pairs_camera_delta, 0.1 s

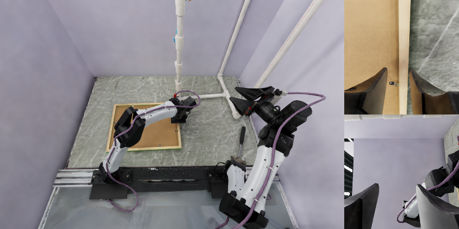R 247 -79 561, -52 -73 44, -2 53 85, 52. L 33 43 913, -4 10 99, 100 -5 4, 32. Camera 855, 2 -52 -86

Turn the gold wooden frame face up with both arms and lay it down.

R: position x=+0 y=+0 z=+0 rotation rx=+0.0 ry=-0.1 rz=+0.0 | L: position x=+9 y=-13 z=+6 rotation rx=+2.0 ry=+1.3 rz=-0.7 grip=-1
